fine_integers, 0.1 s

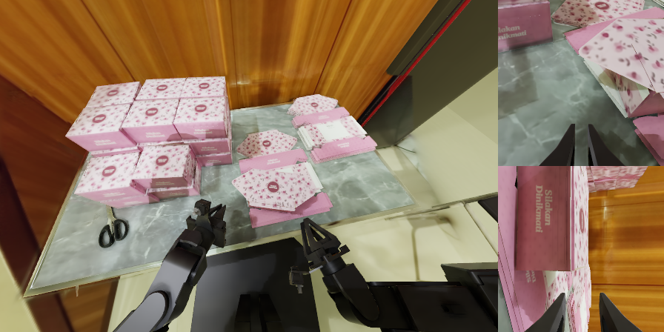R 287 -128 90, 92 36 -16, 18 -4 98, 25. L 335 106 73, 82 -31 -49, -31 -95 8, 10. Base. Camera 220 25 518, 50 0 -86, 0 -100 0
28700,-12842,8979,11971,15759,14441,2519,33531,10634,7323,25063,-3460,14443,973,0,0,0

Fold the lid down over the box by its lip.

done
